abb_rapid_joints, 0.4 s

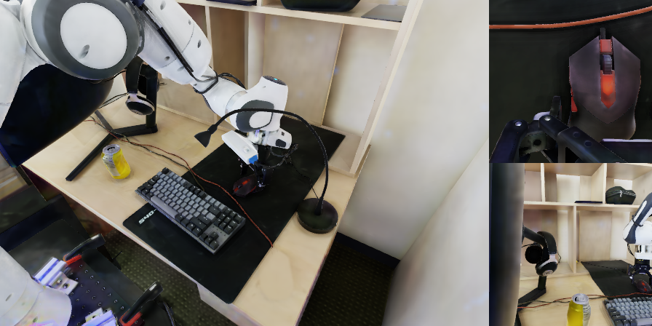R joints -7 44 -5 -96 7 128 4, 610 -120 24, -19 8 -98, 38 92 0, 87. Camera 92 -466 635, 62 44 -65, 58 -81 0
MoveAbsJ [-7.2,43.9,-5.4,-95.7,7.4,128.0,4.5], vmax, fine, tool0;
g_MoveTo 87.5;

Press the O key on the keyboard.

MoveAbsJ [-6.5,35.9,-5.7,-99.8,6.4,123.1,4.0], vmax, fine, tool0;
g_MoveTo 88.0;
